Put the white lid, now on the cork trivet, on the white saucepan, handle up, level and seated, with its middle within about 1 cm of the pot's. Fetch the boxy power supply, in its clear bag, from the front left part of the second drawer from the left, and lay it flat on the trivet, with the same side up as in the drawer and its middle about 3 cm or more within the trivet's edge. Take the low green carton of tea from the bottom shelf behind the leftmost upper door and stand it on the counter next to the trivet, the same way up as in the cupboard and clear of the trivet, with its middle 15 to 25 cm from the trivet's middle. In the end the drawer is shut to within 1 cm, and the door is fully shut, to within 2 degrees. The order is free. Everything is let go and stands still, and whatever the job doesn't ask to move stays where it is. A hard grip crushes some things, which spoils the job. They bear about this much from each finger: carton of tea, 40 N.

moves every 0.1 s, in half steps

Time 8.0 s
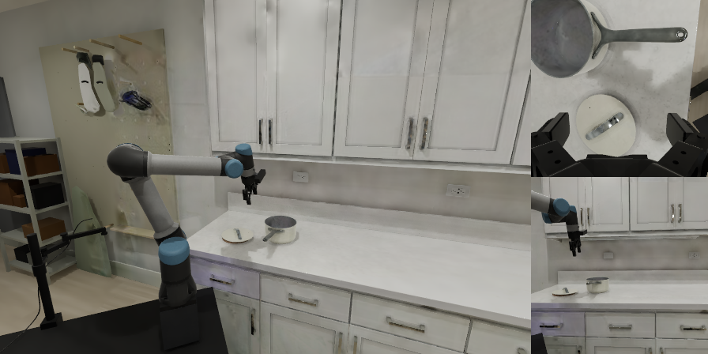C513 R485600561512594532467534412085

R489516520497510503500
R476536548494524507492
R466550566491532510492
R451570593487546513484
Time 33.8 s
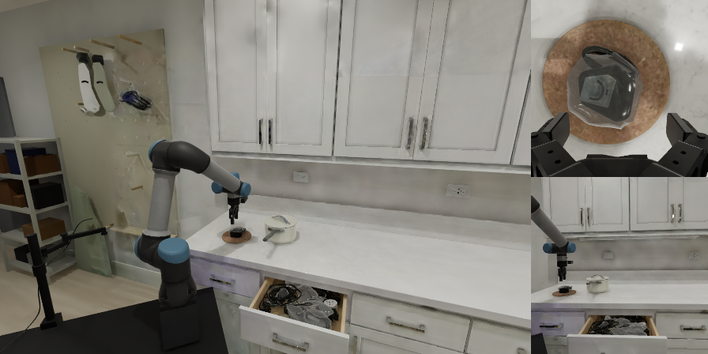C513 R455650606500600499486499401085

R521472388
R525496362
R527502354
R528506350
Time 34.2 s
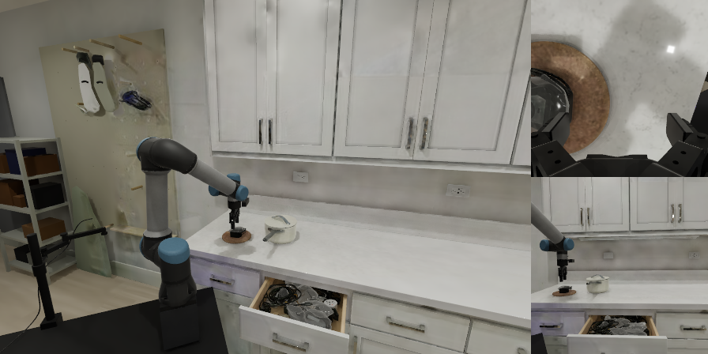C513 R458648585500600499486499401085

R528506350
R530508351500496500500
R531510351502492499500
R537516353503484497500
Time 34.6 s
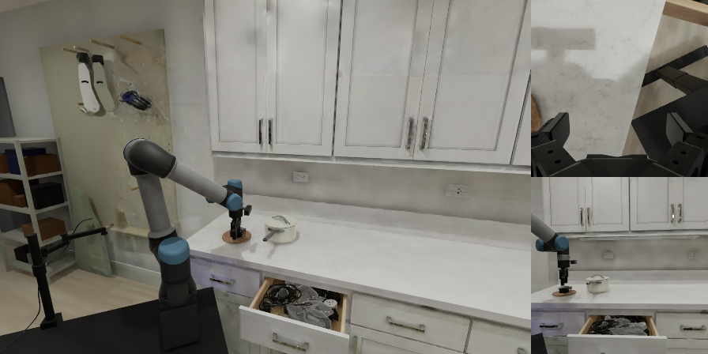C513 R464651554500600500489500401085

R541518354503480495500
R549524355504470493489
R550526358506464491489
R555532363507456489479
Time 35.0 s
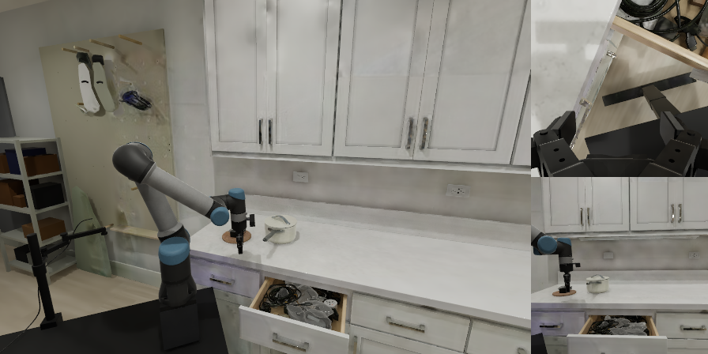C513 R473655527505600504510503401074

R558534368507452489489
R561536373507448489481
R560536377507446489490
R560538377507444487481
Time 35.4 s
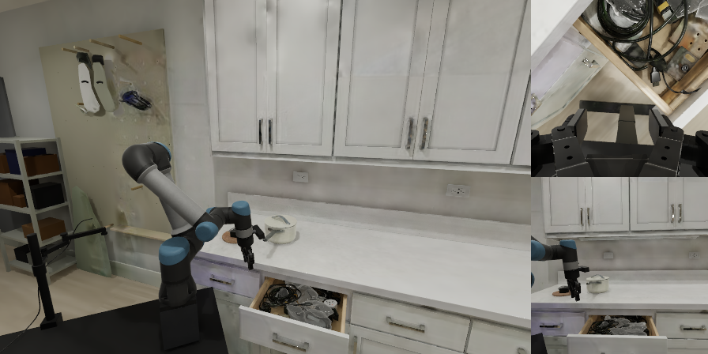C513 R482661507509599510538506408055

R561540375507442487489
R562540371507442487480
R562540369507442487489
R565542367510442486480
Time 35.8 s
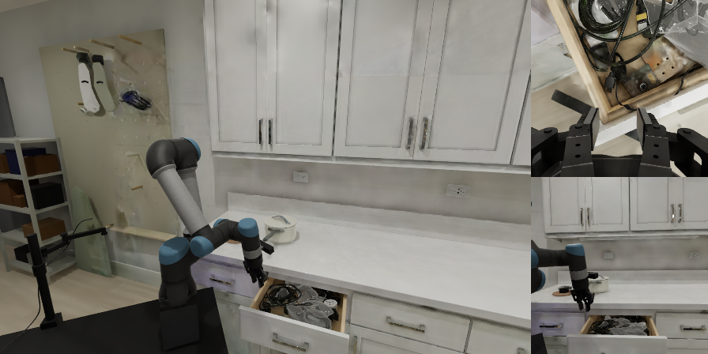C513 R495669481512597520574505433034

R565546367510442486489
R563566381517448481481
R562582396524456479490
R555604427536470480489
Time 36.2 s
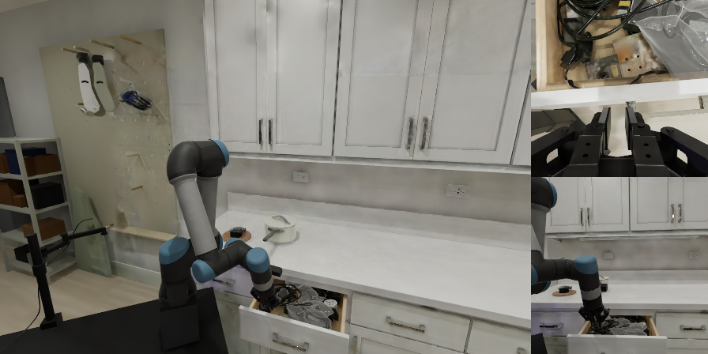C513 R507682460515592536592501460014

R547614448540482481500
R535614473541492483500
R529606482539498483500
R518576492529500489500
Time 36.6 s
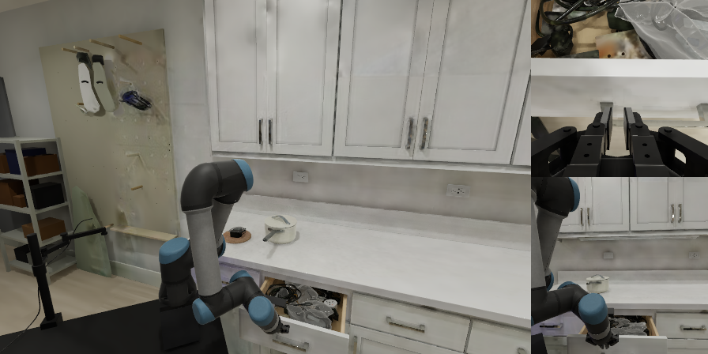C513 R513700455520580556594500466012

R512552493520502493500
R505520495507500498500
R503508497
hold
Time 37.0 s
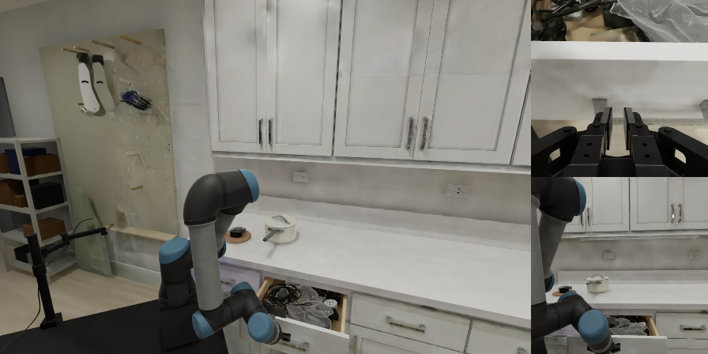C513 R514707455523574563594500466012

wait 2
R504500507
R509500521
R515500541
R518500552
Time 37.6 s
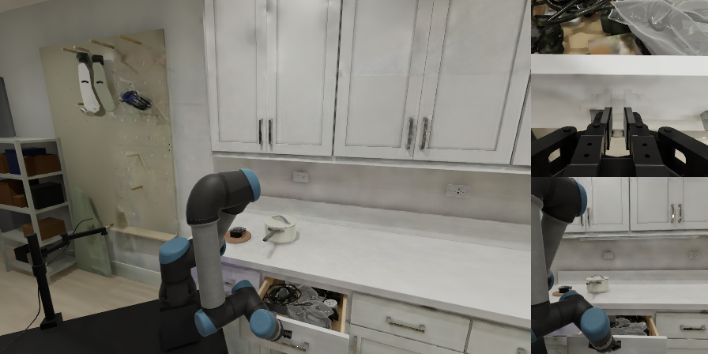C513 R516707459523574563594499466012

R523500567
R527500576
R533500596
R538502608
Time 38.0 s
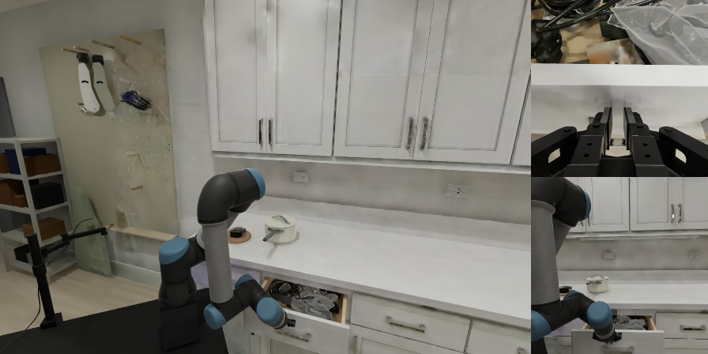C513 R522707474523575562594499466012

R540502616
R540502616
R538500616
R538500616
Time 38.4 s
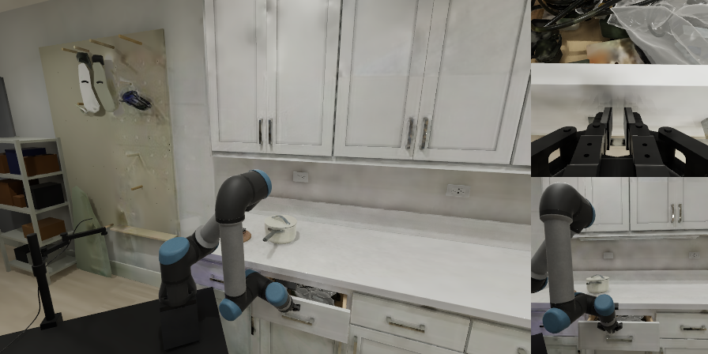C513 R529707494523575562594499466012

R536502607
R535502601
R527502578
R519500560
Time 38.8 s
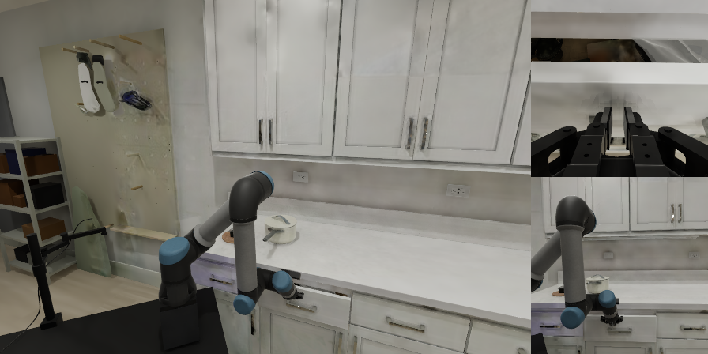C513 R535707510523574563594500466012

R514500544
R515500543
R512502536
R511502531
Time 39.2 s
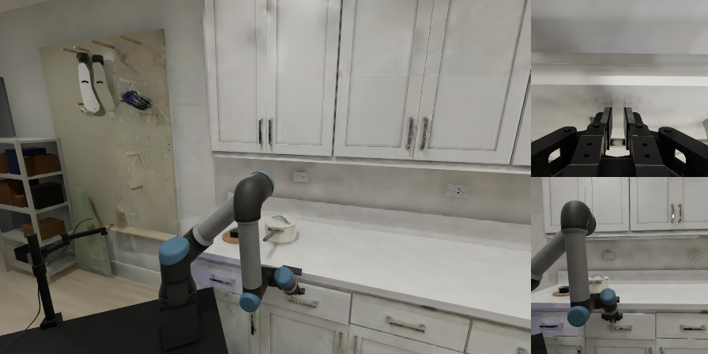C513 R538707518523574563594500466012

R506502518
R502502509
hold
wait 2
R496496489
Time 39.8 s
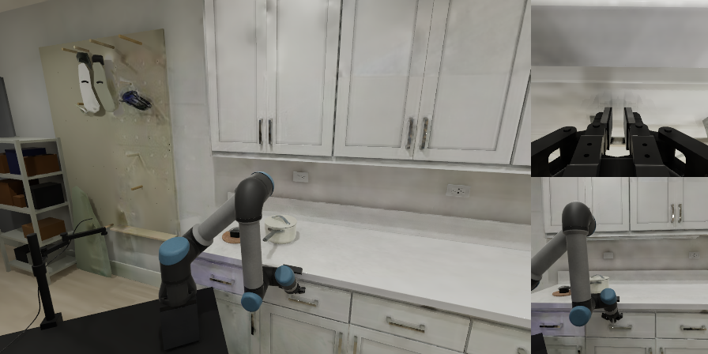C513 R538707520523574563594500466012

R493488480
R482464455
R476444439
R474408446
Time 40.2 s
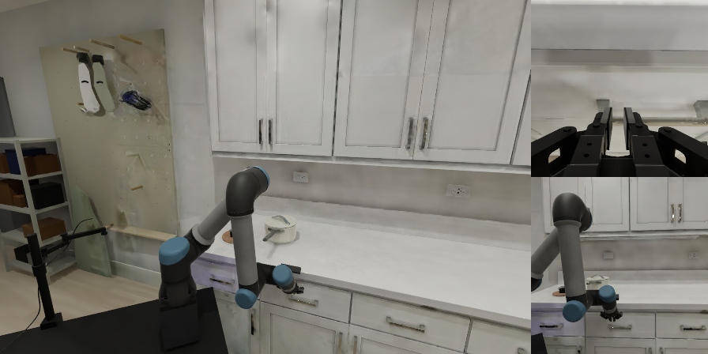C513 R535700512523574563594500466012

R477386468
R479360493
R479352501
R476348513
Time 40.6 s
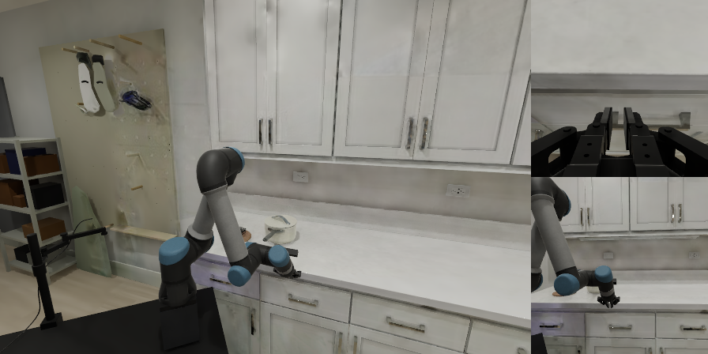C513 R530675510523574563594500466012

R475350519
R472352530502502499500
R471352536
R470356546504500499500
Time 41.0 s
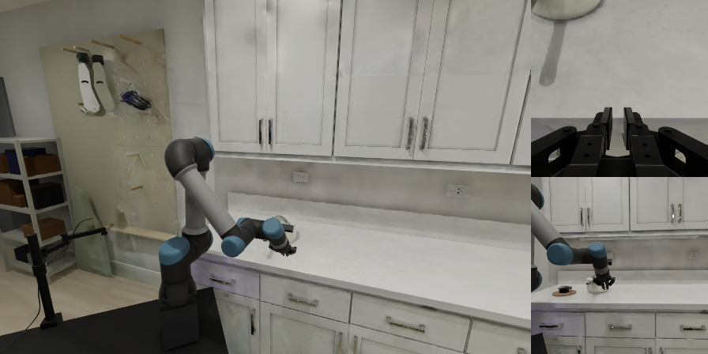C513 R525648516524574564594500465012

R469356552504500499500
R467362562505500497500
R466362566505500497500
R467366570505500497500
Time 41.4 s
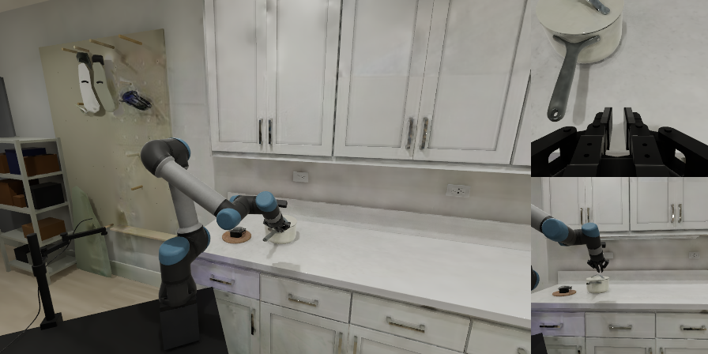C513 R519623527524571566594500465012

R466366572507500498500
R464368574507500498500
R464366574507500498500
R464366572505500497500
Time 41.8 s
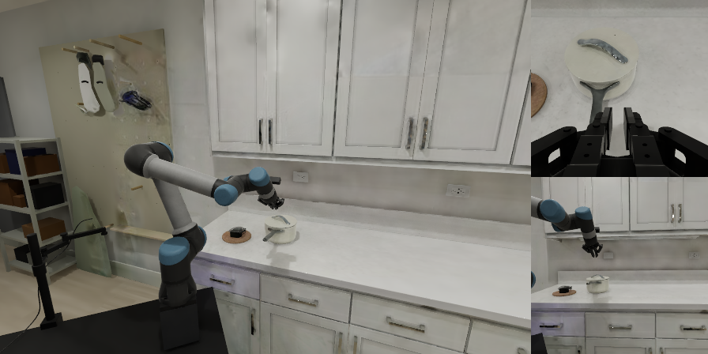C513 R513599540525568569594501465012

R464366572505500497500
R464366572505500497500
R462366573507500498500
R462368571507500498500
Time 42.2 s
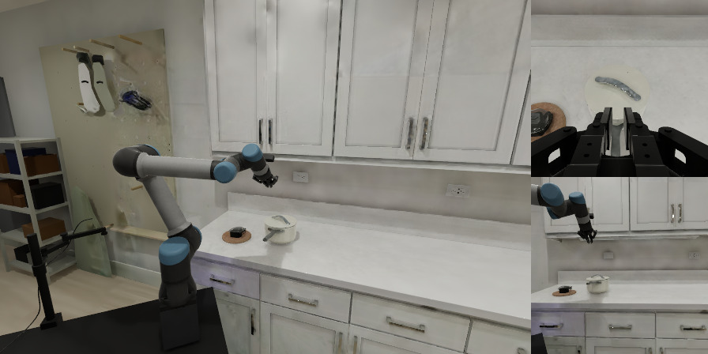C513 R506574554526565571594500465012

R462368571507500498500
R464368574507500498500
R461370575507500498500
R461372577507500496500
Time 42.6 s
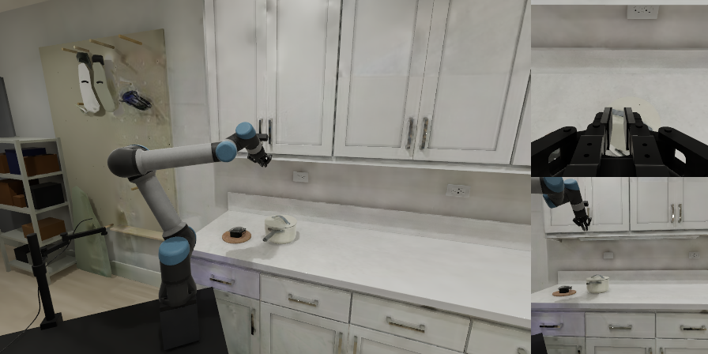C513 R500550567527562574594500465012

R461372577507500496500
R463372578509500496509
R462374579509500496509
R462374581511500496515
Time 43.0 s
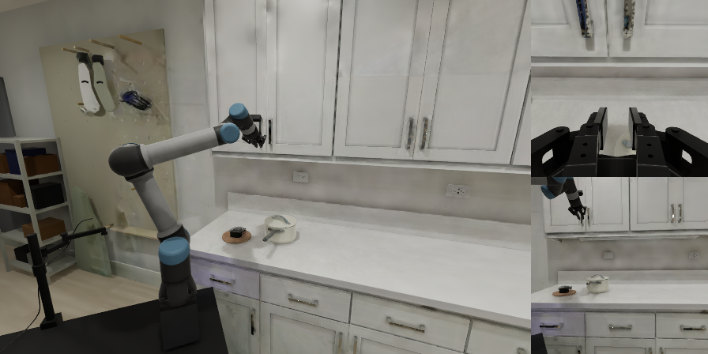C513 R493527582529557577594500465021

R460376581511500496507
R464390572511500496511
R468404564509500496505
R479434544507500498506
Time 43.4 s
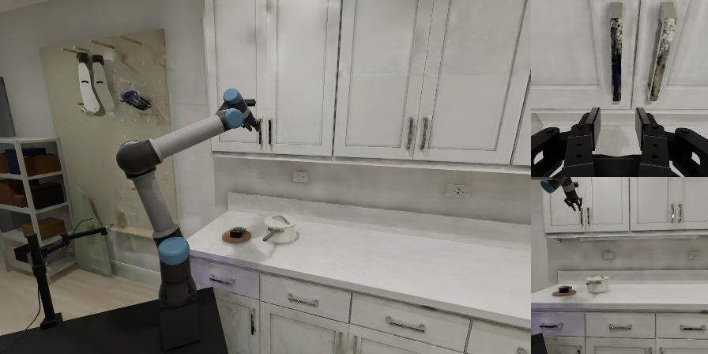C513 R487508595530551581594500465032

R487454530
R495482511
R497490505
hold
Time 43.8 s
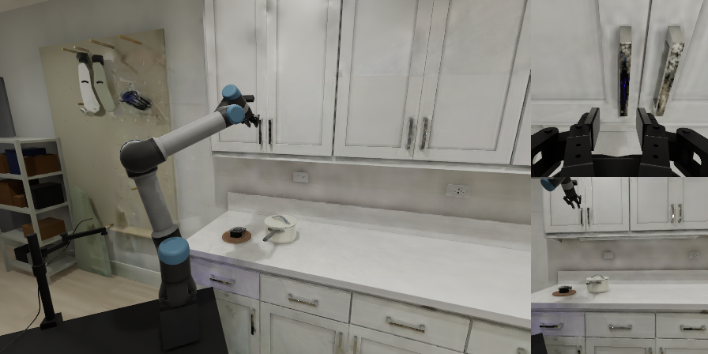C513 R486504597530550581594500465033

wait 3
R502506509
R508512518
R518530545
R526544564
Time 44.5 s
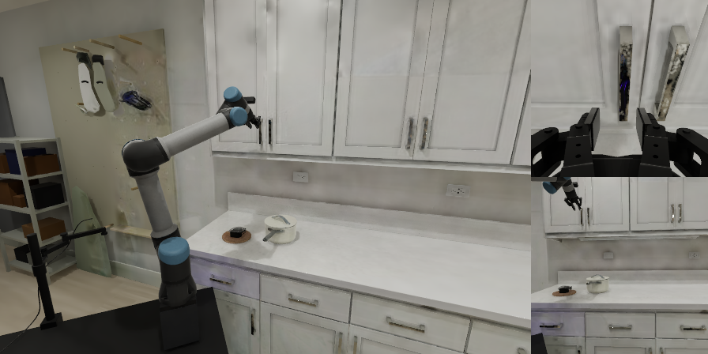C513 R488507603530550581594500465033

R528550572
R526546564
R522538555
R517532547
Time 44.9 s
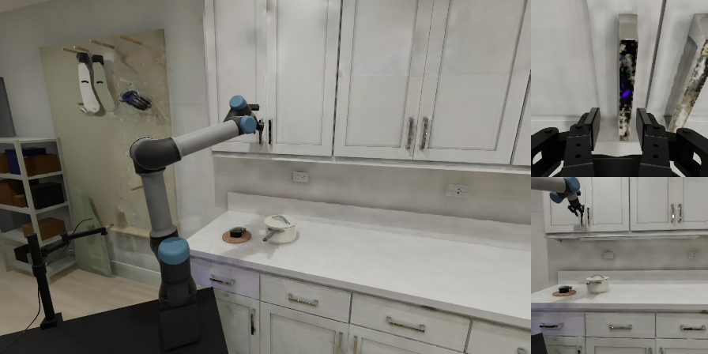C513 R492514614530550581594500465033

R513524538
R511520529
R506510516500500500466
R502504507500500500466
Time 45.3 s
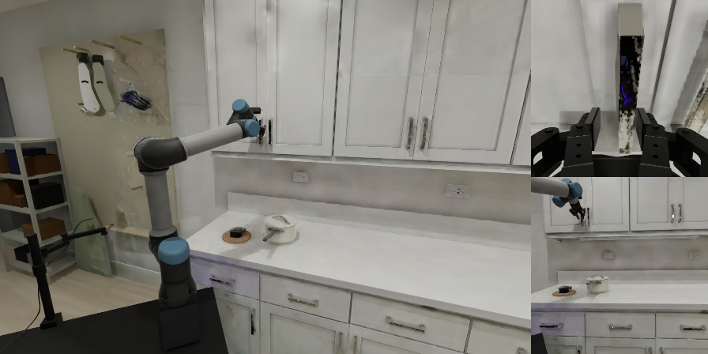C513 R494517619530550581594500465033

R500500500500500500467
R500500500500500500481
R495500488500502500487
R489500479500504500487
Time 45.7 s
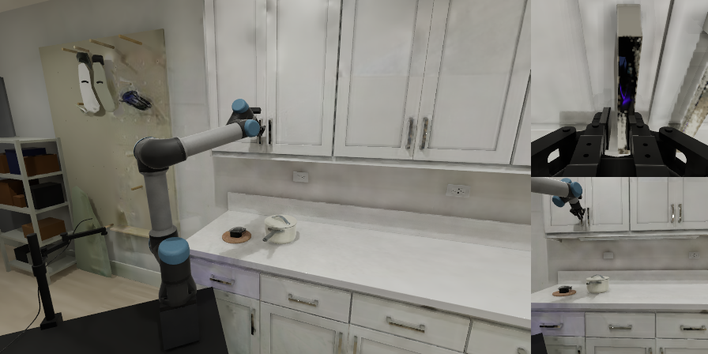C513 R494517618530550581594500465013

R476500453500512500487
R465500438500516500490
R454500425500520500490
R450500424500518500490
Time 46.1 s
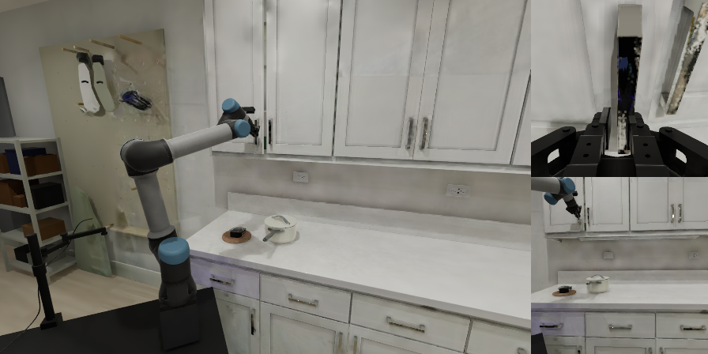C513 R488517608538550578590500456013

R445500427500520500490
R443500429500520500490
R440500432500520500490
R438500434500518500490
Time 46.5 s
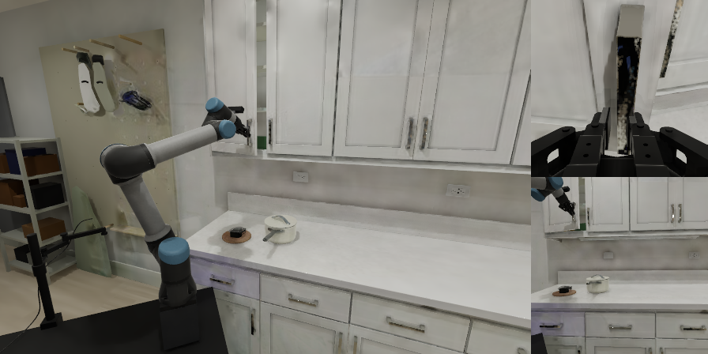C513 R477517594548550572583500444014

R434500439500520500490
R432500441500520500490
R429500444500520498490
R427500445500518498490
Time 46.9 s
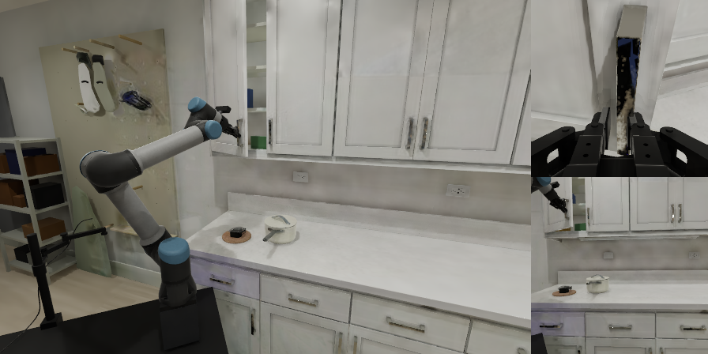C513 R466517585556550566576500436014

R425500451500520500490
R422500455500520500490
R421500459500520500490
R419500460500520500490
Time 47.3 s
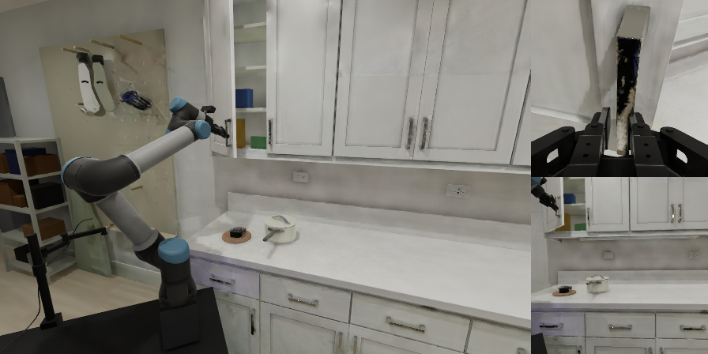C513 R452517577564550558568500426014

R418500466500520500490
R417500468500520500490
R418500474500520500490
R419500479500520500490
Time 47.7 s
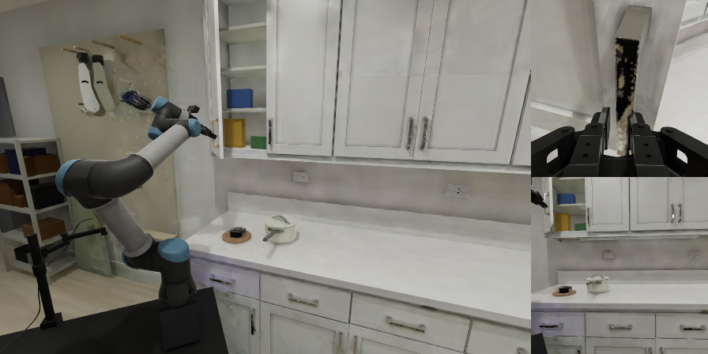C513 R434517571571550549557500418014

R438500483500516498490
R458500488500510498490
R481500493500504500517
R493498494498502500517
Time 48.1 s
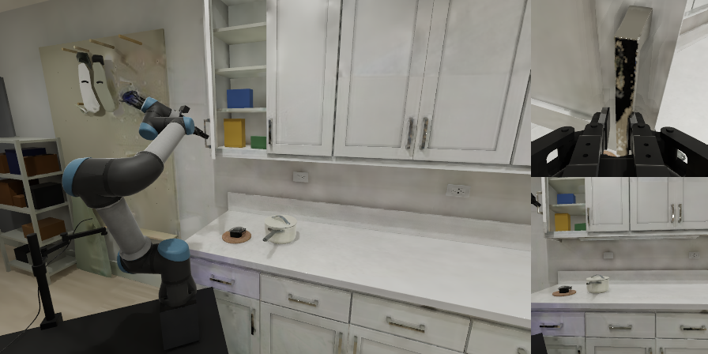C513 R427517570574550545552501414017

R500500500500500500517
R500500500500500500511
hold
hold
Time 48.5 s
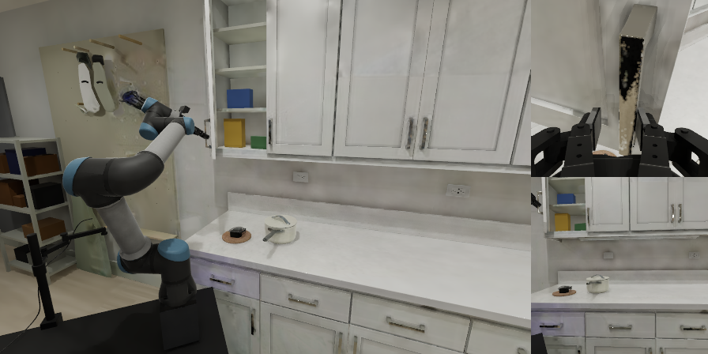C513 R427518570574550545552500415031

R500498500500500500509
R500498498500500500509
R500498498500500500508
hold
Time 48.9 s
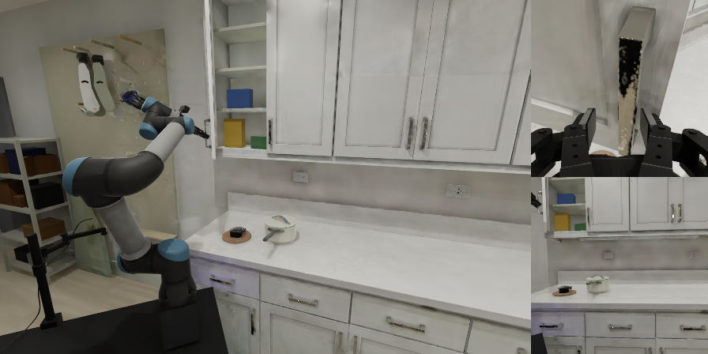C513 R427517570574550545552500415040

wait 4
R491494494
R480488487
R461476472
R452468462
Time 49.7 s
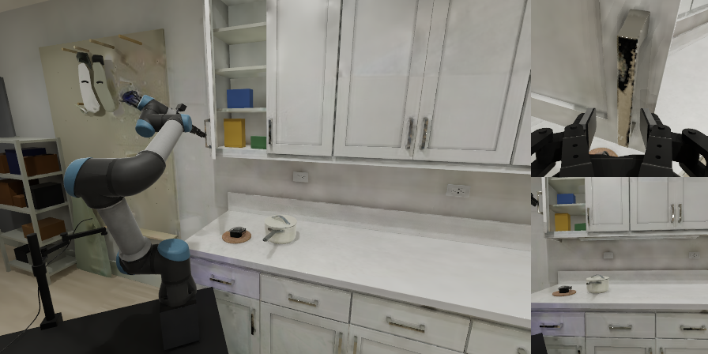C513 R422515567574550545552500415040

R469474456495494511500
R494486455491488520500
R521500454487482530500
R530506452484480531500
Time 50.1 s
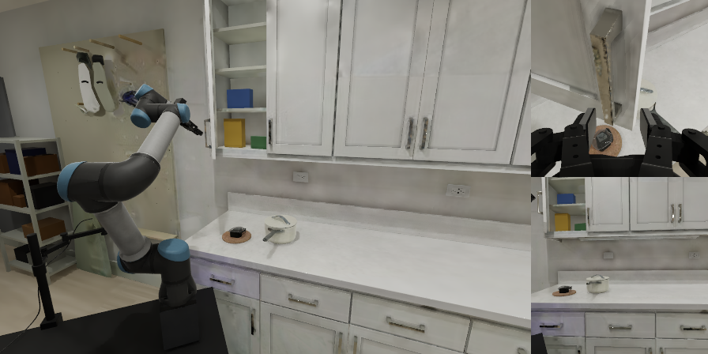C513 R422513558563562547558502419040

R535508457486480532500
R532506462489482528500
R534504471492488523500
R537504474493490521500
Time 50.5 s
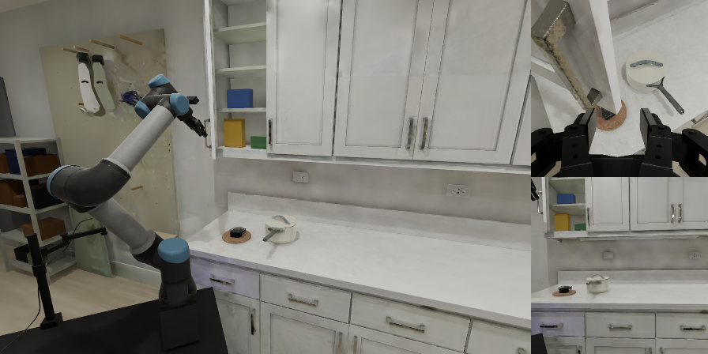C513 R428514552545575548566508425040

R543504482495494519500
R547502484497496520500
R562502490501500521500
R574502493503502521500
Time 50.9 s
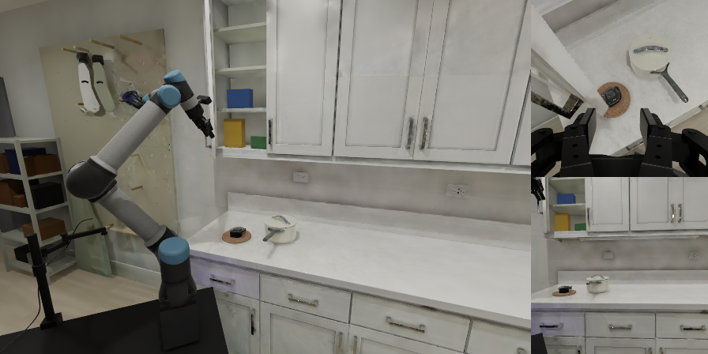C513 R436515549535581547566514426040

R602504512510510529500
R621508529514516536500
R623512569519526542513
R611514594520532544513
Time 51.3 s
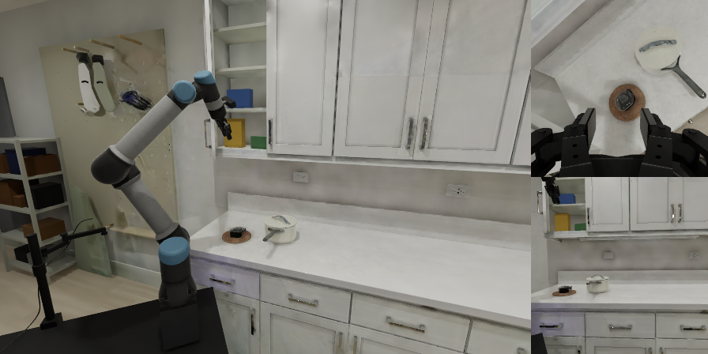C513 R458516557521583552551536422046

R590516624523540542523
R580514630523542542513
R570516636523544541521
R572516637523542541512
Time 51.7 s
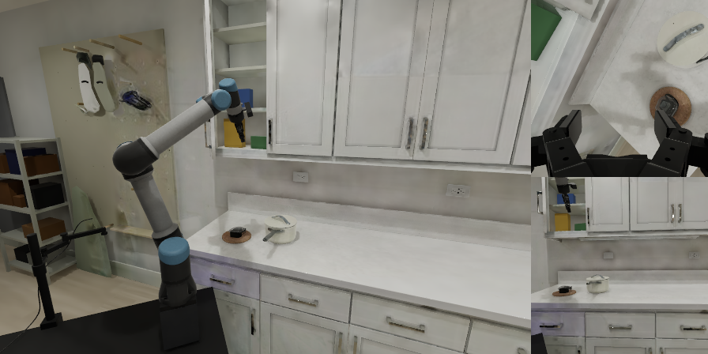C513 R474519580514579559516557420069

R563514622520538536518
R554512608519534531509
R536508572513524522510
R525506551509516514500
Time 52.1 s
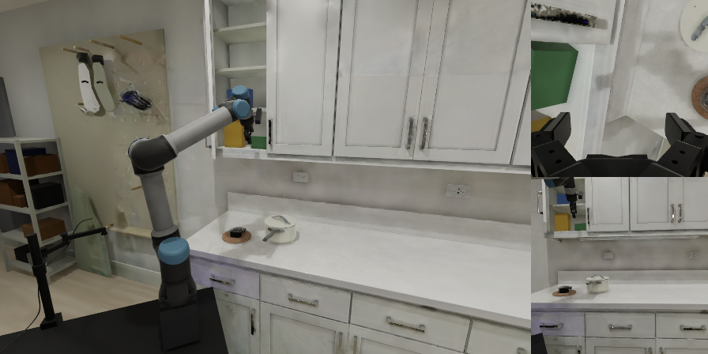C513 R483521598513575565489566426083

R509502523502504507500
R504502511
hold
hold
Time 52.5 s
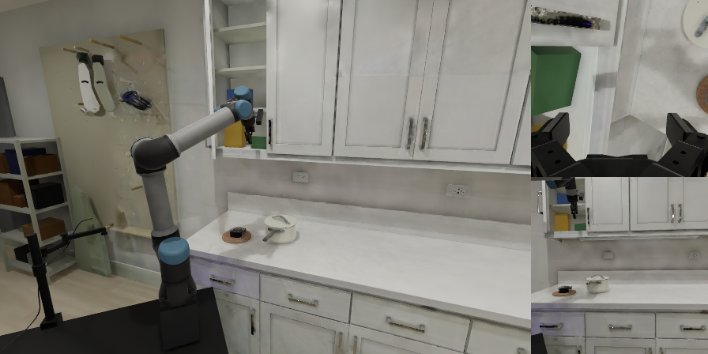C513 R484521600512574566487567427085

hold
R503502515500504500500
R504504528500506500500
R507506563498514500500
R512508589498518501500
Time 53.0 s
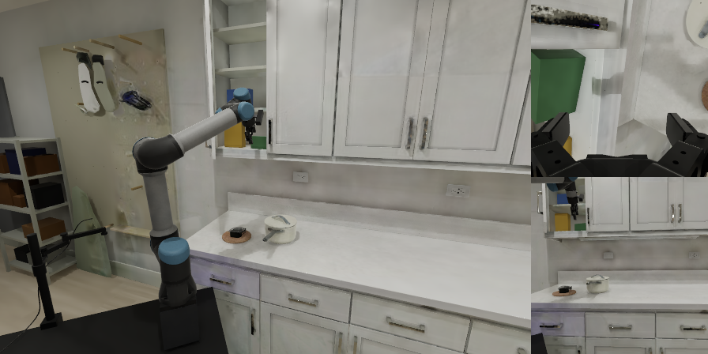C513 R485522607516575564483566427085

R515512625498528501500
R518516640498530501500
R517516644498532501500
R517512636498528501500
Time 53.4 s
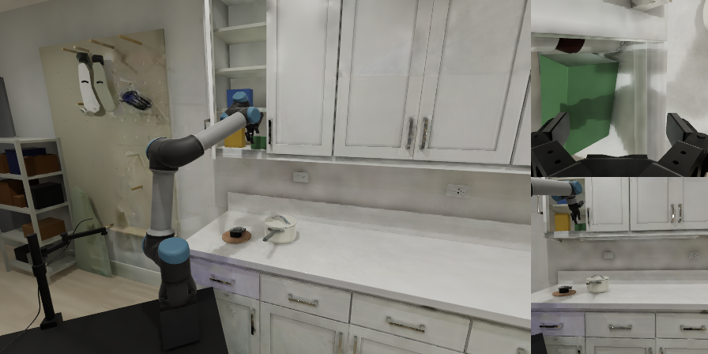C513 R488524632526576559468565431085

R515510619498526500500
R511510608498522500500
R507508576498516500500
R504506552500512502500
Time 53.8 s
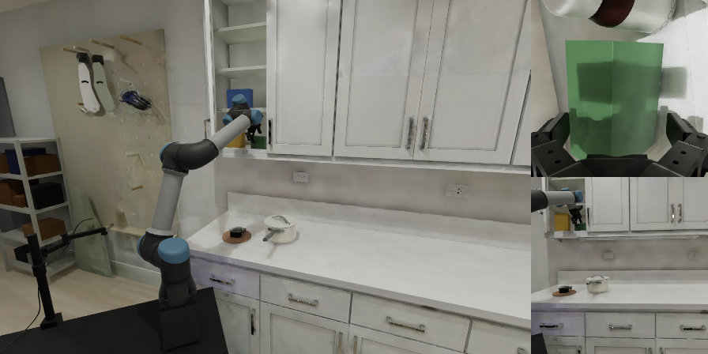C513 R491526649534577555460564435085

R501504523
R500502510
hold
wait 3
R504506511
